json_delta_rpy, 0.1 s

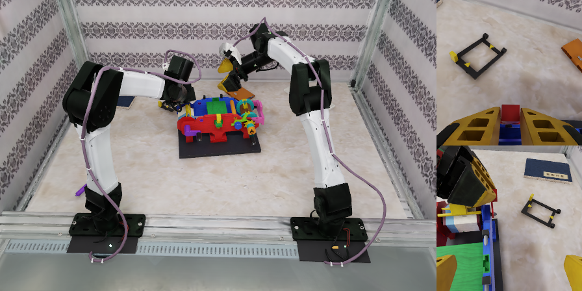R 470 -2 185, 1 85 -52, 100 1 3, 88. L 435 130 137, 78 -3 -62, 12 -97 20, 13. Camera -534 -14 820, 73 2 -69, 2 -100 0

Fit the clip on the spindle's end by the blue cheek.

{"right": {"grip": 0.94}, "left": {"position": {"x": 0.3, "y": -1.4, "z": -1.0}, "rotation": {"roll": -0.2, "pitch": 0.0, "yaw": 0.1}, "grip": 0.00}}
